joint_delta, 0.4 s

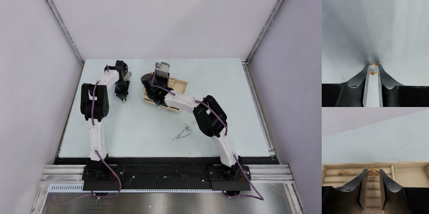R joints 48 127 98 1 67 27, 477 -2 166, 92 -36 -18, -36 -93 -1, 20. L joints -7 130 102 -52 0 0, 440 250 18, 18 -2 -98, -13 -99 0, 13. Camera -181 14 952, 51 1 -86, 0 -100 -1

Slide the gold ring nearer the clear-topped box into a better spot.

R500503495506501497490 L499507504467500503499
